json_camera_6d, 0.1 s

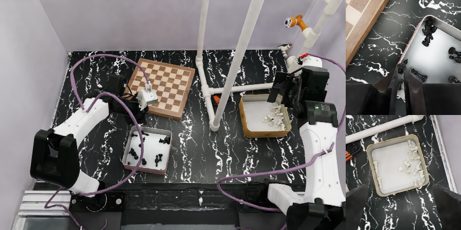R 386 -65 838, 21 -38 90, 97 19 -15, 92. L -112 15 974, 67 20 71, 31 80 -51, 8. Camera 969, -1 -51 -86
{"right": {"position": [0.386, -0.065, 0.838], "rotation": [0.111, -0.907, -0.406, 0.971, 0.185, -0.148], "gripper": 0.092}, "left": {"position": [-0.112, 0.015, 0.974], "rotation": [0.672, -0.566, -0.477, 0.308, 0.800, -0.515], "gripper": 0.008}}

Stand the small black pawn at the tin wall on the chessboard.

{"right": {"position": [0.386, -0.065, 0.838], "rotation": [0.110, -0.907, -0.406, 0.972, 0.185, -0.148], "gripper": 0.092}, "left": {"position": [-0.127, -0.029, 0.993], "rotation": [0.615, -0.653, -0.441, 0.466, 0.753, -0.465], "gripper": 0.000}}
